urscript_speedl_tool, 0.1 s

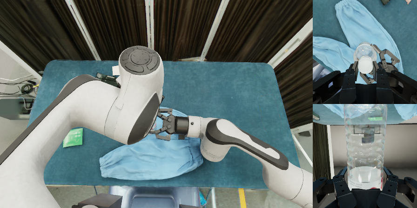R -28 687 185, -100 0 9, -9 0 -100, 59. L -32 567 184, -1 100 2, 75 -1 66, 27. Camera 868, 0 93 37, 100 0 0

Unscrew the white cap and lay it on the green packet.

speedl(in_tool([0.000, 0.000, 0.000, 0.00, 0.00, 0.00]), a=5) # right
rq_move(198) # right
speedl(in_tool([0.002, 0.000, -0.074, 0.01, -0.01, 0.03]), a=5) # left
rq_move(254) # left
